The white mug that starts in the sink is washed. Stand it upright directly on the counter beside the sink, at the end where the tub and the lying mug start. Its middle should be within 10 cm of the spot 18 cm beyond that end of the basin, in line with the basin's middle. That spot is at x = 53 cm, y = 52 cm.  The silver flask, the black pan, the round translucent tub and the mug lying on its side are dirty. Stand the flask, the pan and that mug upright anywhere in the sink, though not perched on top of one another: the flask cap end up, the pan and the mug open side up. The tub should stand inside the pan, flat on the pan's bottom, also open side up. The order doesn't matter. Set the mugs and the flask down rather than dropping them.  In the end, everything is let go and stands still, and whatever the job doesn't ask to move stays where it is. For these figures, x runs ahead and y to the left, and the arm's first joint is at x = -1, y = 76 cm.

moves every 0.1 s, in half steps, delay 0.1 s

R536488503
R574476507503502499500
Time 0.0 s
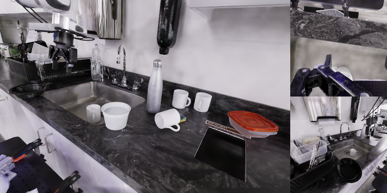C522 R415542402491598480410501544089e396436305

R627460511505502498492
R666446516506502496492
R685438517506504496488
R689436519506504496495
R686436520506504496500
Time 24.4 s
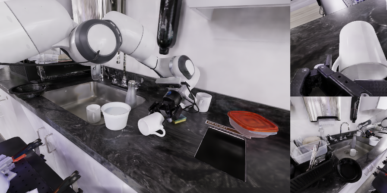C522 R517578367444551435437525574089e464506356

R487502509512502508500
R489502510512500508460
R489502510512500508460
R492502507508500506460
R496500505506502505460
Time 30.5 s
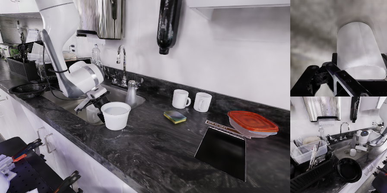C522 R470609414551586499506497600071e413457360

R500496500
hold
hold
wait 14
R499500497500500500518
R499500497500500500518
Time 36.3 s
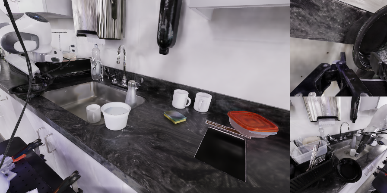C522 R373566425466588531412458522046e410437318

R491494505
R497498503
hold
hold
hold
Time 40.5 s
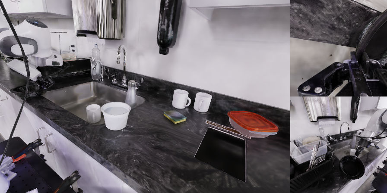C522 R378572422470591528409464522014e404438321

R597436475508504517490
R609456525509508515490
R613478560504510511490
R615510587503512508490
R602532585496512505490
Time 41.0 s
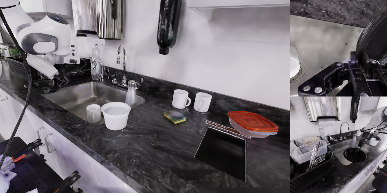C522 R401568427465587534416455530014e410439319

R579528588501508498490e312516626
R587540609502510490490e258548659
R599556626502512486490
R606596625498516486490
R610628617493518486490
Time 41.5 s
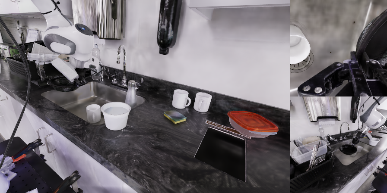C522 R415573443467586540420452537014e391446339

R593642621493518490490
R573640629496516494490
R548624627498512495490
R531610621499510497490e505626605
R515586594501508498490e513596574
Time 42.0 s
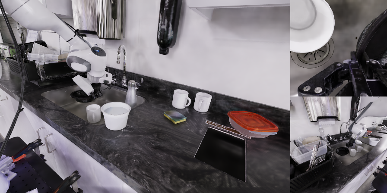C522 R428602462476589539423458548014e379470368

R507564573502506501490
R507538552504506500490
R506522540505506498490
R505506533505504498490
R504496530505502498490
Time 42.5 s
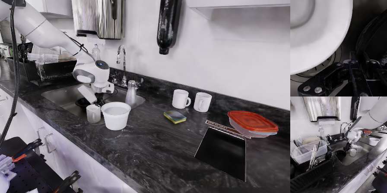C522 R428613467475589539425457550014e380481376

R506488525505502498490
R506486520
R505486518
R503486517
R503486517
R504486515
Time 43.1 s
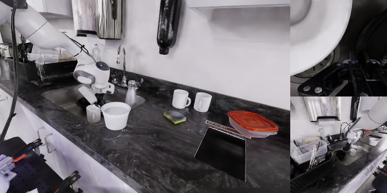C522 R428614468475588540425456550014e380483377

R503486512
R502488510
R500490504
R500494500
R499494497
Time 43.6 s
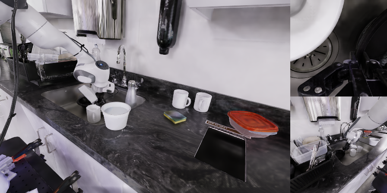C522 R429612470477588541425457550014e380483377

R497496497
R496496498
R496496498
R496496498
R496496498
R497496497
R497498497
R498500495
R498500495
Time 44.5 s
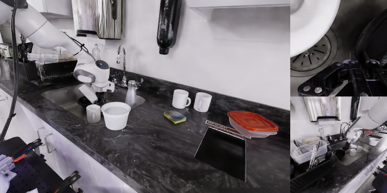C522 R429612471476588542425456549014e381482377

R500500496
hold
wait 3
R500506500
R500512500
R500512500501500498518
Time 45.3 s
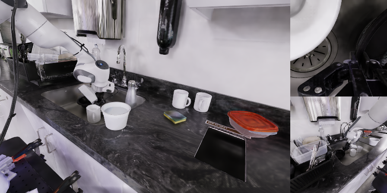C522 R428612470476588541425456550014e381482377

R502510501501500498518
R504508502501500498518
R505508502501500498511
R505508502
R505508502
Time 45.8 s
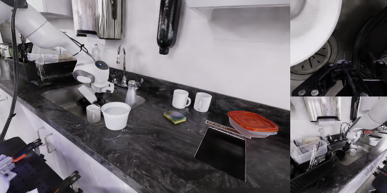C522 R428612470476588541425456550032e381482377

R505508502
R504508502
R504506502
R504506502
R503504503
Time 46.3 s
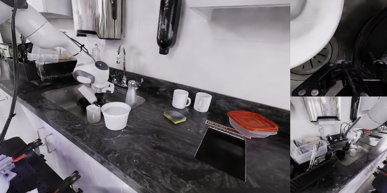C522 R428613469477588541425456550032e381482377

R502502505
R507472494501498498514
R514440484500498500514
R516410474494498495512
R513384462484496491500
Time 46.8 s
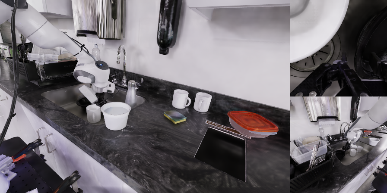C522 R432610470479588541424458549046e380480375

R499374445471498487500
R484374429460500482500e464410424
R466402399451500478500e448420420
R456430373445502475500
R455464361450502480500
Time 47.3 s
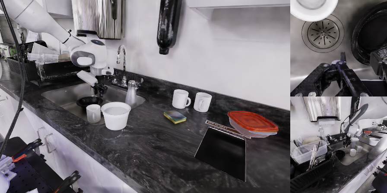C522 R431589459494598518416486552046e373470366

R459488361455504482500
R470500381466506487500
R481502401475508493500
R490498430484508497500
R496492450488508501500
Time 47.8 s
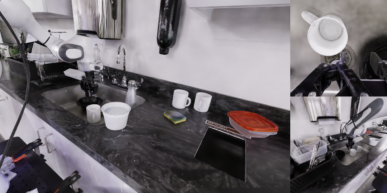C522 R426590445503600504415501553046e365467359

R499488462490508502500
R501488470492506503500
R497488472492506503500
R495488472492506503500
R493488477495506502500
